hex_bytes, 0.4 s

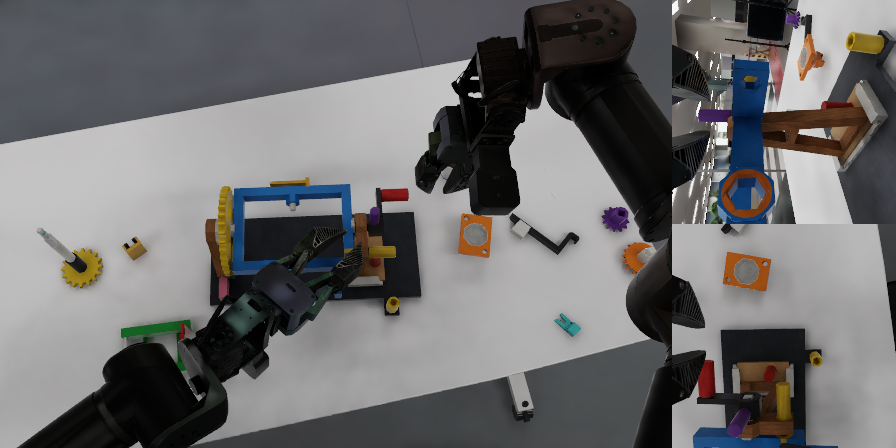R 146 891 408, -14 99 -5, -99 -14 -4, 20. L 20 910 334, 64 31 70, -75 5 66, 27. Camera 1099, 0 93 37, 100 0 0

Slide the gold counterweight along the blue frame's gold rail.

800800800800800800C878017FF797800800800B49
